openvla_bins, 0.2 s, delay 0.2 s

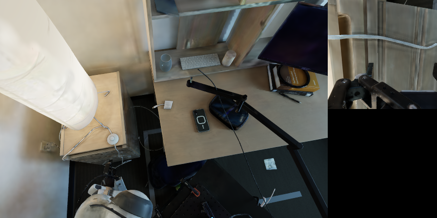R -320 352 997, -5 -54 84, 10 83 54, 88. Camera 981, 0 -38 -93

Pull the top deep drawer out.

123 131 135 134 124 125 255
